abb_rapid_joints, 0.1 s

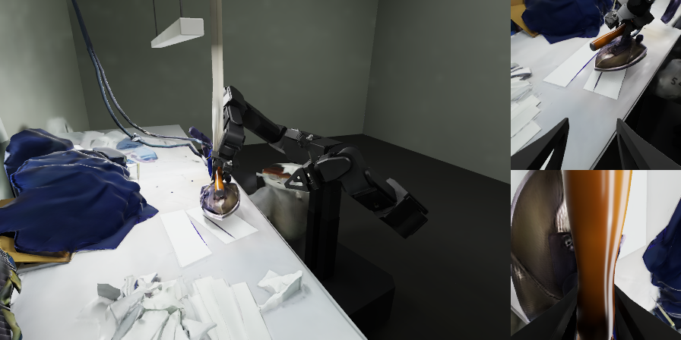R joints -126 4 116 -84 -108 -5 79, 590 19 158, 33 -20 -92, 85 -36 38, 30. L joints 69 -69 -31 82 120 -44 -87, 522 365 251, 38 -77 -51, -90 -44 0, 49. Torso joints 200. Base. Camera 1056 994 585, -51 -79 -34, -84 55 0
T_ROB_R: MoveAbsJ [-126.0,4.1,116.1,-83.9,-107.6,-4.7,79.2], vmax, fine, tool0;
T_ROB_R: g_MoveTo 29.8;
T_ROB_L: MoveAbsJ [69.1,-68.5,-31.2,81.6,120.3,-44.0,-87.1], vmax, fine, tool0;
T_ROB_L: g_MoveTo 49.5;
Set_torso [200.0];
Set_base [0.0,0.0,0.0];

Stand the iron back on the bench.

T_ROB_R: MoveAbsJ [-128.6,7.3,118.2,-89.3,-109.3,-4.7,76.8], vmax, fine, tool0;
T_ROB_R: g_MoveTo 0.0;
T_ROB_L: g_MoveTo 50.3;
